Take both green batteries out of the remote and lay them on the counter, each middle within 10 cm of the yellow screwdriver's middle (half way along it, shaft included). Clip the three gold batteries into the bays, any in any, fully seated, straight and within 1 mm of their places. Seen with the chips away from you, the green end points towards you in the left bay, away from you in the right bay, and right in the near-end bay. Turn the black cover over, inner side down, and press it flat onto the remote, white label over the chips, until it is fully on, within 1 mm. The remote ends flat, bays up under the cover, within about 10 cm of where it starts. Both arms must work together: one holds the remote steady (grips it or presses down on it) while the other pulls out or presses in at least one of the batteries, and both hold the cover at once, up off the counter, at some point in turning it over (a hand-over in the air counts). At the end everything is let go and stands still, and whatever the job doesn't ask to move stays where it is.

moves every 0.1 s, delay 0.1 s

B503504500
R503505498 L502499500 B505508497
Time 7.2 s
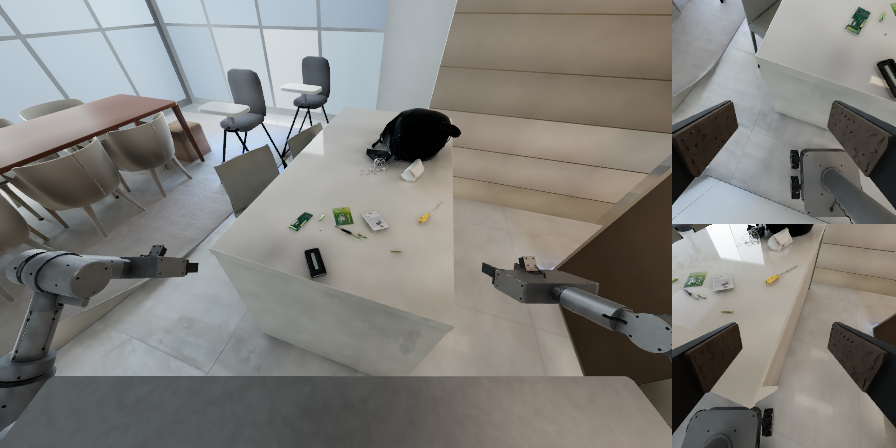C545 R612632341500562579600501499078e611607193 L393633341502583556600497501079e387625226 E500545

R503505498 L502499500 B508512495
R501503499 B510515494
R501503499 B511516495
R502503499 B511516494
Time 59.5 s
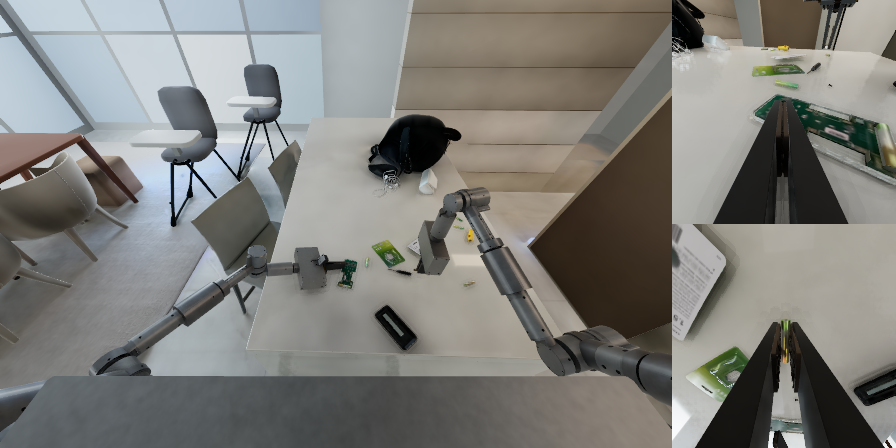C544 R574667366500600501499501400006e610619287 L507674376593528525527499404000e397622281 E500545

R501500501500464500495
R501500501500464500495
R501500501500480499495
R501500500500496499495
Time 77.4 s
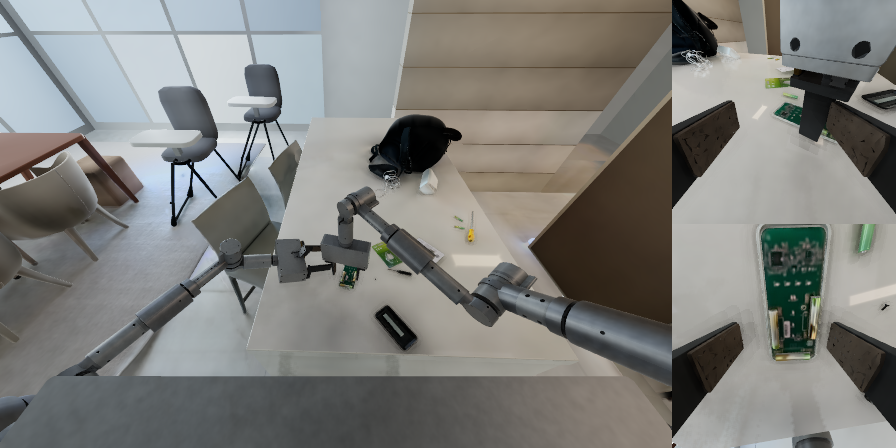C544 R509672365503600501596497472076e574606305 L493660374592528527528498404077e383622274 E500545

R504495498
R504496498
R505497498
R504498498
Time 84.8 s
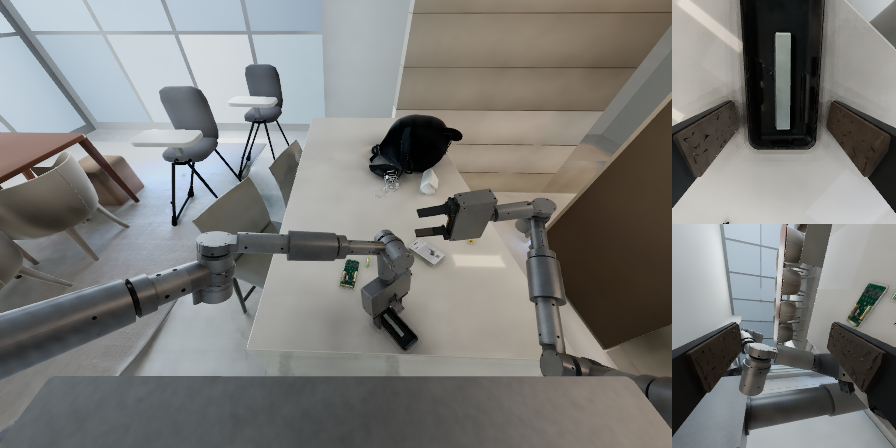C544 R555607364402519501519598510077e608621281 L540676329513597480419499442077e447578317 E500545

L500501500500500500472e501495502
L500500500500500500487
L500500500500500500492
L500500500500500500492
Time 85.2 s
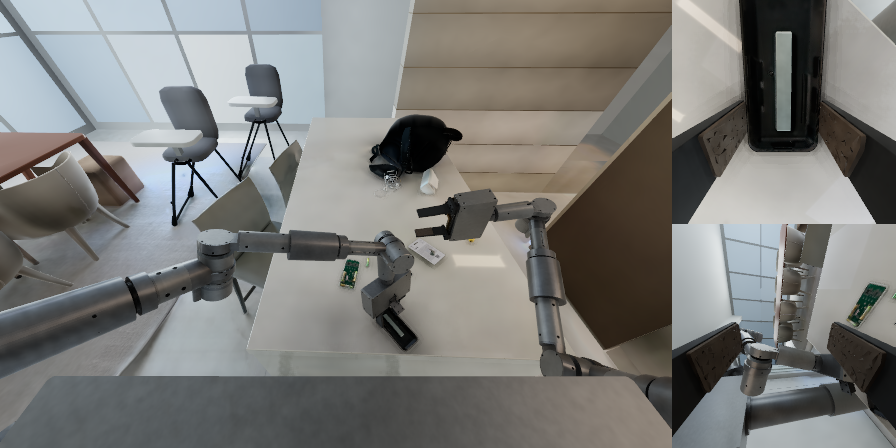C544 R555607364402519501519598510077e608621281 L540676328513597480419499442058e447577318 E500545

L500500500500500500492
L500494500
L500488500
L501486501
L501486501
L500486501
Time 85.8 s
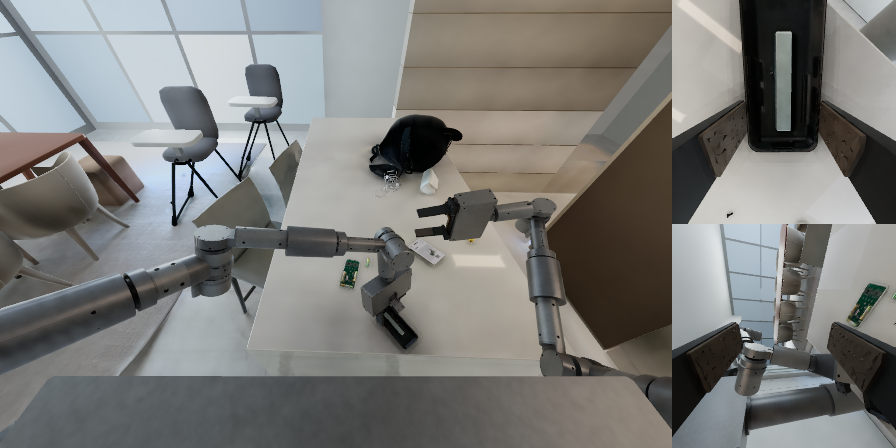C544 R555607364402519501519598510077e608621281 L540673328513597480419499442058e446576319 E500545

L501485501
L501485501
L501487501
L500493501
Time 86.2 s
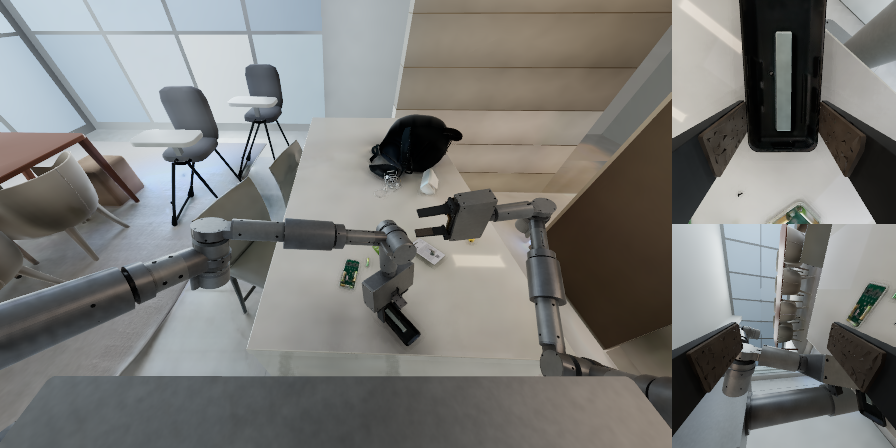C544 R555607364402519501519598510077e608621281 L540667329513597480418499442058e445573321 E500545

L500498500
hold
hold
L502501494497498499490e497503500
L507501477490493495490e490512500
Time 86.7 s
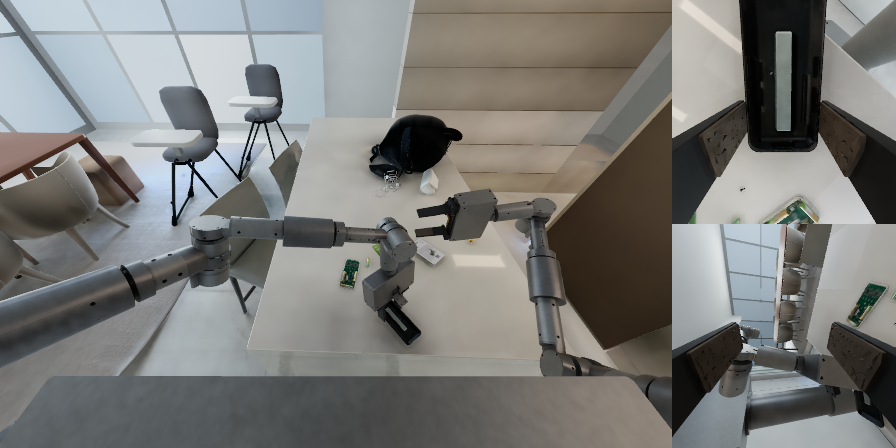C544 R555607364402519501519598510077e608621281 L541665328514597479419499442058e444574322 E500545

L515499457480486490490e478524499
L522491443469479486490e469536495
L526476442461472483490e460545489
L527458454456467482490e451551482
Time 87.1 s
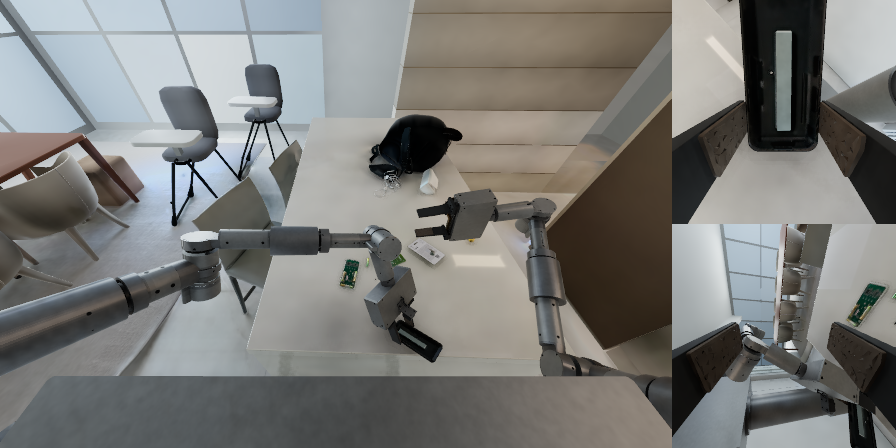C544 R555607364402519501519598510077e608621281 L549662309537581454434488426058e434584320 E500545

L523443478451463483490e447554472
L513432508448460483490e444553462
L496432539448459484490e442550453
L475440565448460485490e443544446
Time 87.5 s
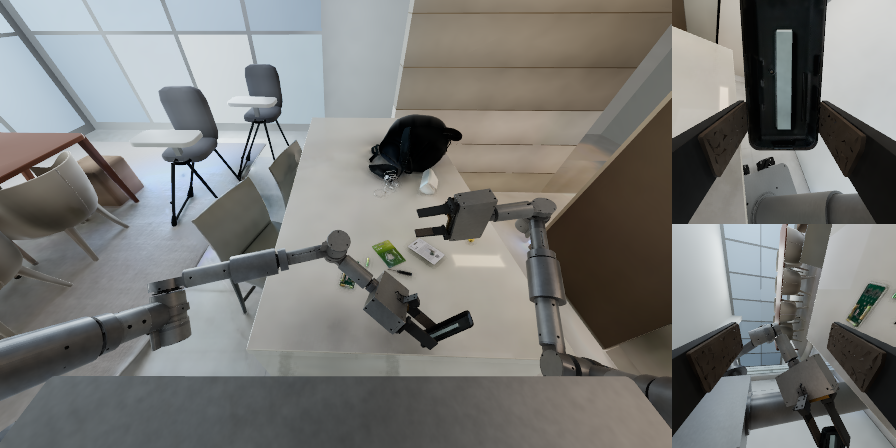C544 R555607364402519501519598510077e608621281 L557636305582526448470442424058e413605308 E500545

L455453581451462485490e446536441
L438469585456465486490e451527440
L429484579461469488490e458519443
L430495565469475490490e467512450
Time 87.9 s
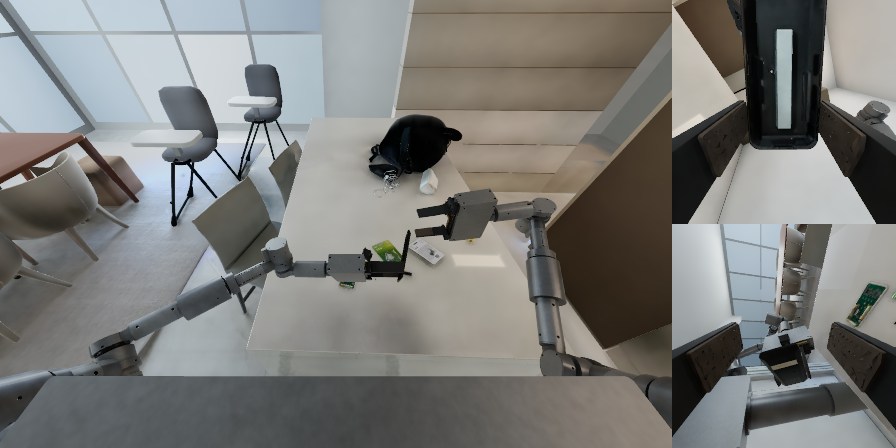C544 R555607364402519501519598510077e608621281 L537617337599484497484407467058e392619285 E500545

L442500546478482492490e477507462
L464502526487490496490e486503477
L486502509495496499490e495501491
L497500501
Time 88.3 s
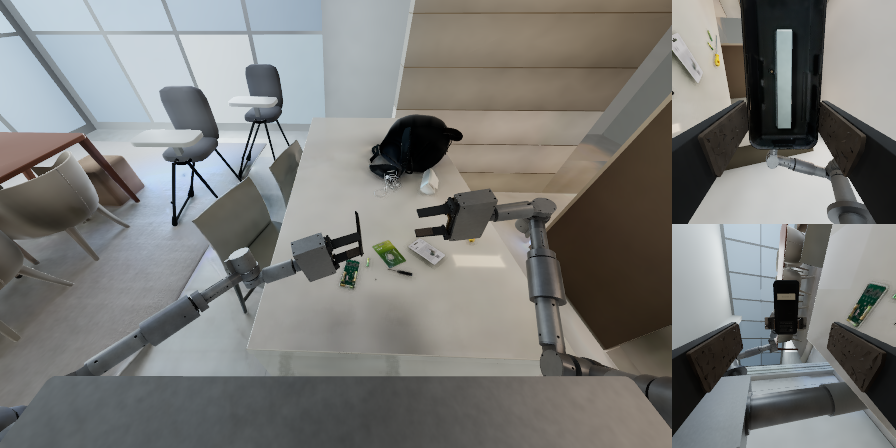C544 R555607364402519501519598510077e608621281 L517617355594478525480403490058e383622271 E500545

hold
hold
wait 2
R464510503e482502496
R397526503499499501500e448504489
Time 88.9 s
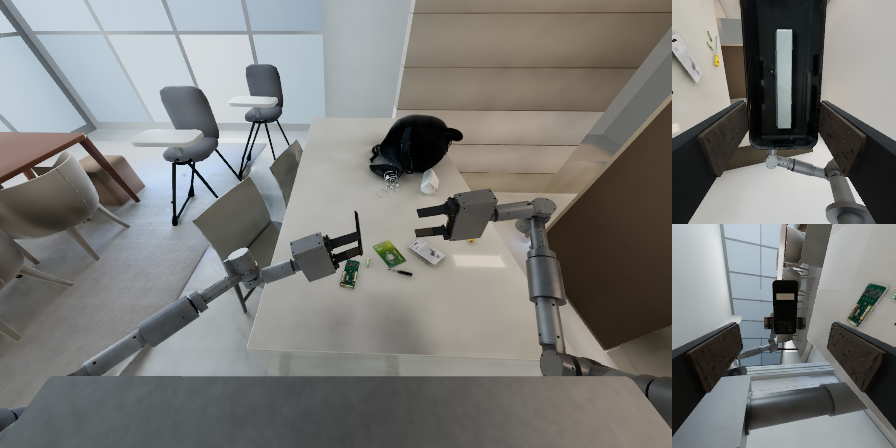C544 R553608364402520501520598510077e606621281 L517616355594478525479403491058e383622271 E500545

R379525495499497502500e441502486
R435510493e469500492
R486501498
hold
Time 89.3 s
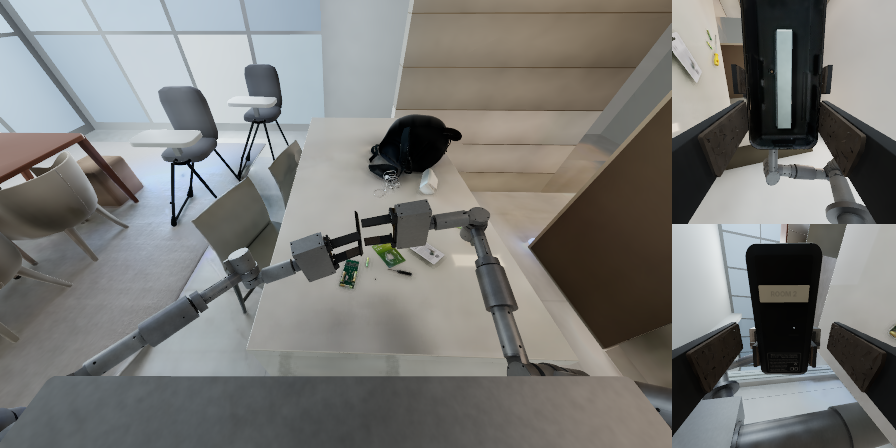C544 R519615363402518497518598509077e591622277 L517616354594478525480403491058e383622271 E500545

hold
hold
R498500500500500500494
R496500500500500500494
R495501501
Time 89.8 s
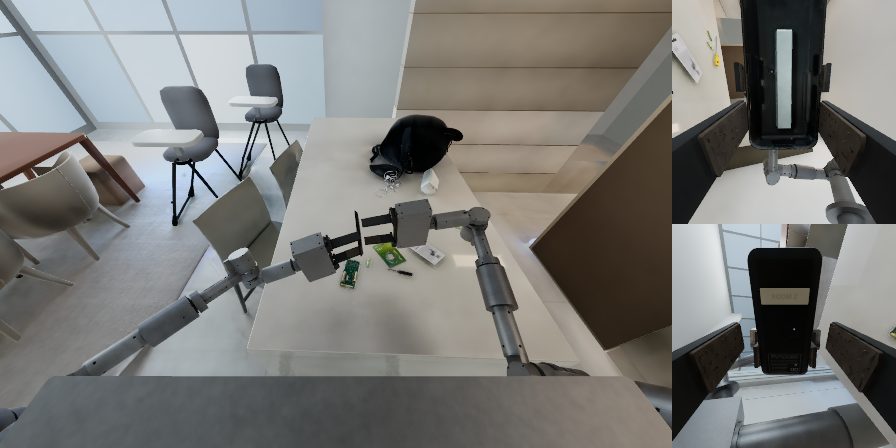C544 R520615363402518498518598509074e591622277 L517616354594478525479403491058e383622271 E500545

R496501501
R496501501
R495501501
R495501501
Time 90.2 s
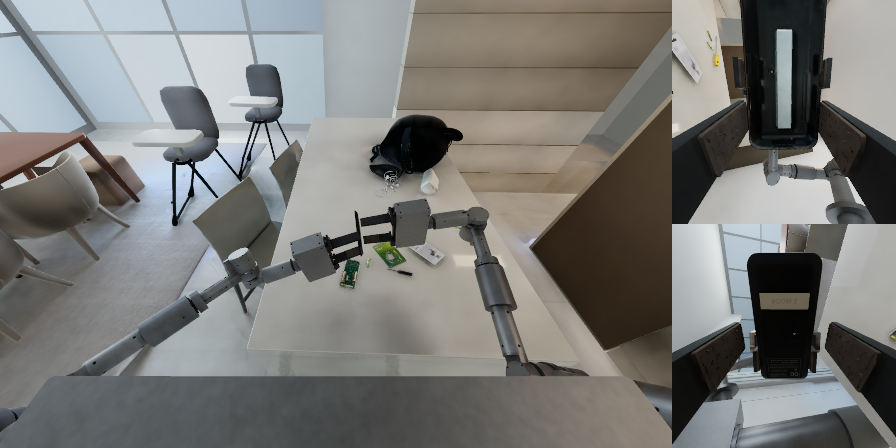C544 R519615364402518499518598510073e590622277 L517616354594478525479403491058e383622271 E500545

R496501501500501500500
R496500501
R496500500
R498501500
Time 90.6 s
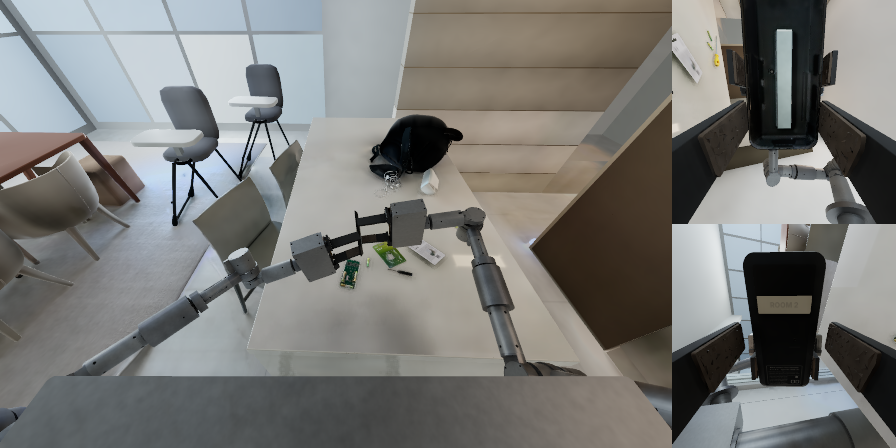C544 R517616365402518499518598509073e589622277 L517616354594478525479403491058e383622271 E500545

hold
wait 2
R498500499500500500495
R497500498500500500495
R496500497
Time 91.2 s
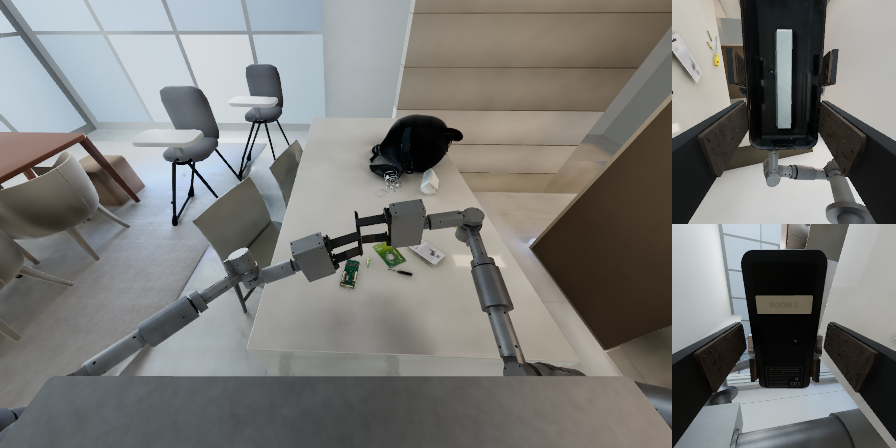C544 R516616364402518499518598509070e589622277 L517616354594478525479403491058e383622271 E500545

R498501498
R499501499499500500480
R500500500499500500480
R500500500500500500491
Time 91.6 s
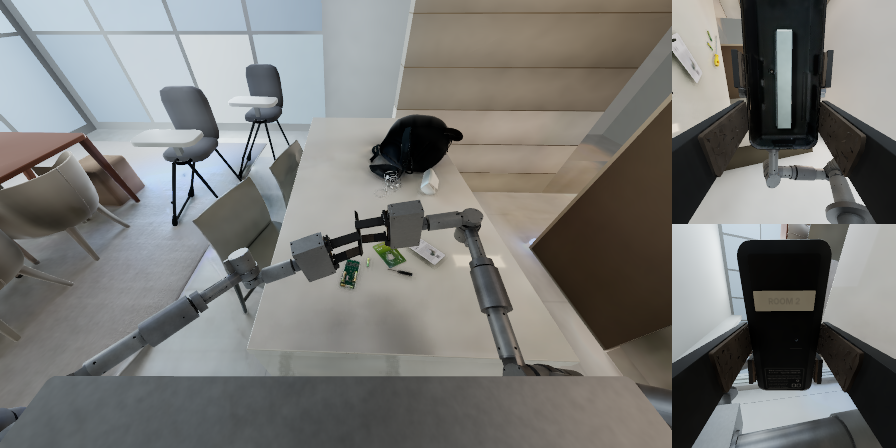C544 R515616364402518499518598509058e588622276 L517616354594478525479403491058e383622271 E500545

R500500500500500500492
R500500500500500500492
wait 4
L500500501500500500521
L500500500500500500521
L500500500500500500510
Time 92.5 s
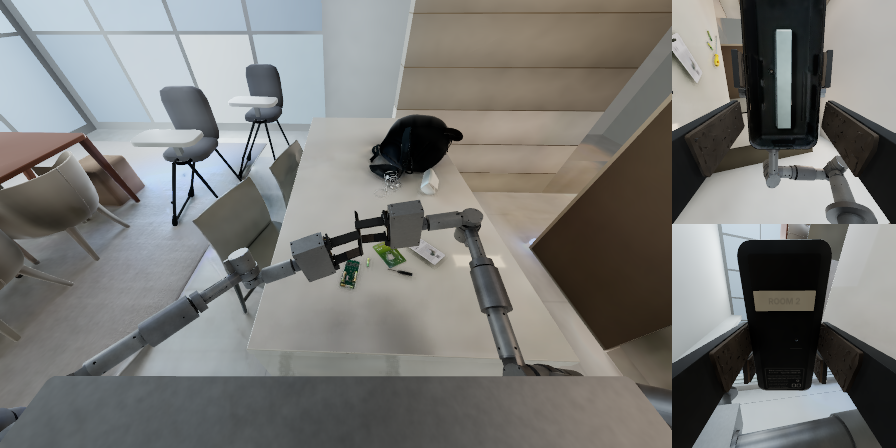C544 R515616364402518499518598509058e588622276 L517616354594478525479403491073e382622271 E500545

hold
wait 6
L474510496e484498489
L416526484e446489466
L374532470e420476447
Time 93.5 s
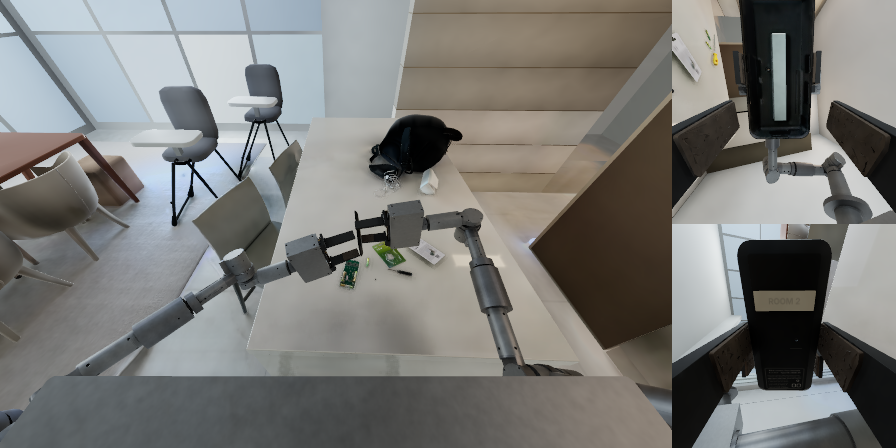C544 R515616364402518500518598509058e588622276 L509617352594477523478403490077e377621268 E500545

L394523470e434474453
L453509484e471486478
L490503496
hold
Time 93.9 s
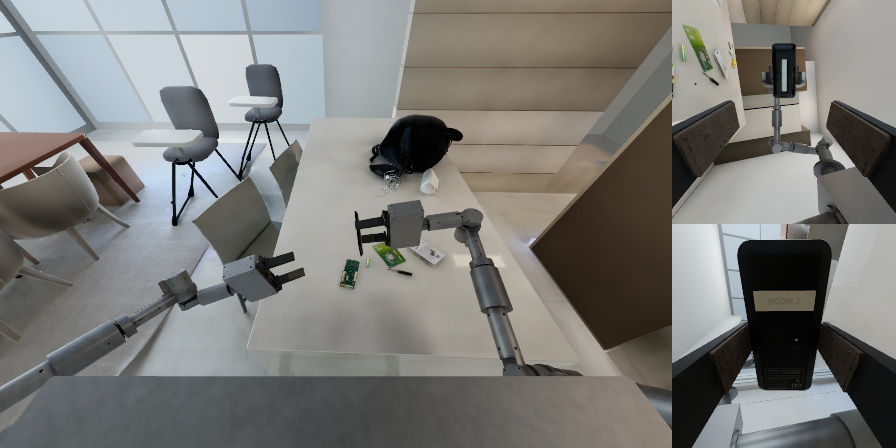C544 R515616364402518499518598509058e588622276 L475626344594478525480403491077e356614253 E500545

hold
hold
R496502499499499498490e501499503
R486509494496496494490e502498508
R475519487493493487490e502497514
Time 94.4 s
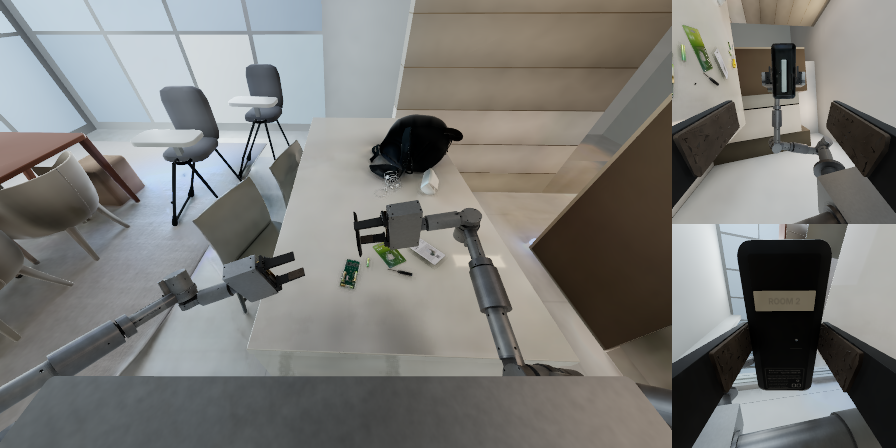C544 R514616363402519499519598508058e588622276 L475626344594478525480403491077e356614253 E500545

R468529481491491480490e503495520
R467539478490491474490e504493525
R474549479490493469490e505491530
R487556483493496464490e506489533
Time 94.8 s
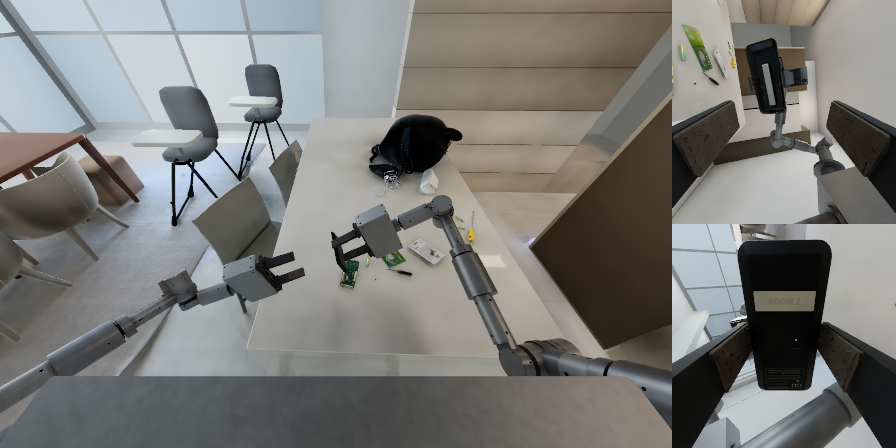C544 R500631355414548482550587497058e589619286 L475626344594478525480403491077e356614253 E500545

R502560492496500460490e506486534
R517559503500504459490e506484535
R531553514505507461490e506483533
R540544524508509464490e506483530
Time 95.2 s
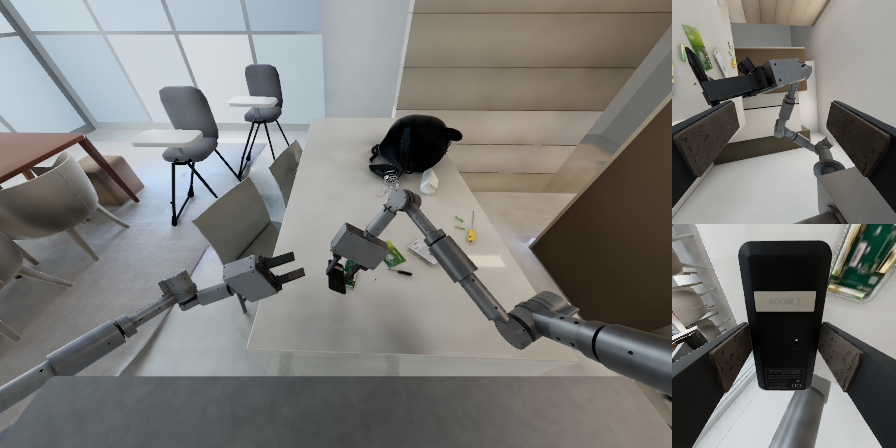C544 R502656352454586481589545490058e592614299 L475626344594478525480403491077e356614253 E500545

R543534531510510469490e505483527
R541522532511510474490e505485523
R533513527510508481490e504488517
R520505518507504489490e502493510
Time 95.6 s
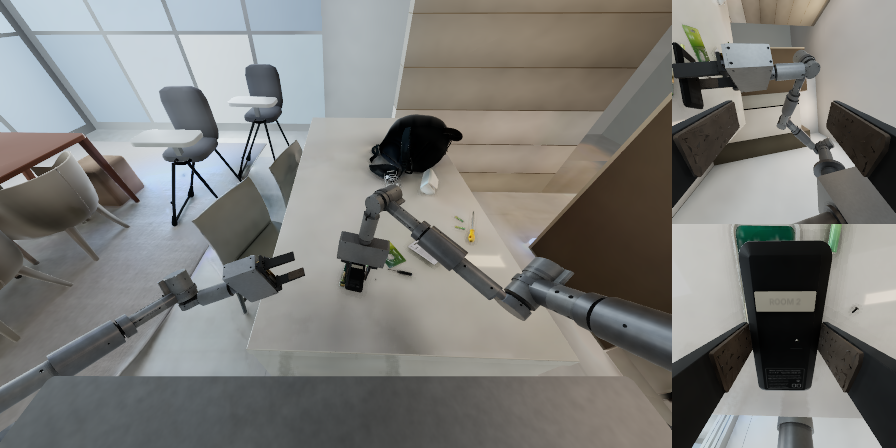C544 R517669363490599496598509480058e594608309 L475626344594478525480403491077e356614253 E500545

R508501507503502496490e501498503
R502500501
hold
hold
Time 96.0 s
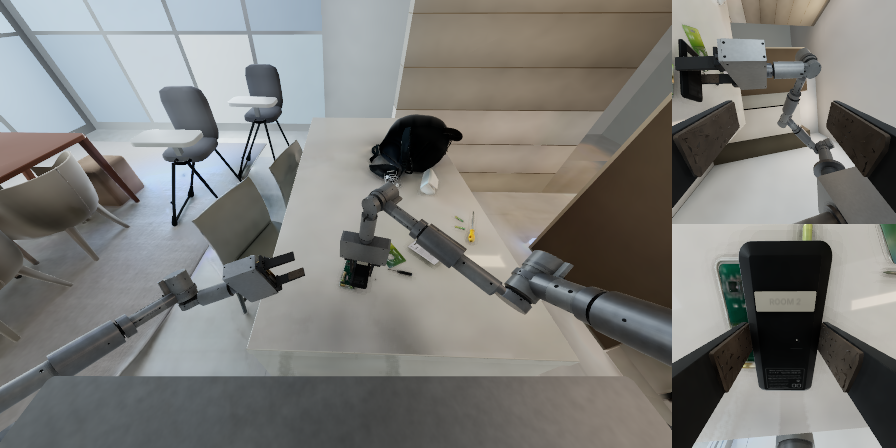C544 R522670367499600502597502476058e594606311 L475626344594478525480403491077e356614253 E500545

hold
R498501501
R497502502
R497502502
R497502502
R496502502
R496502501
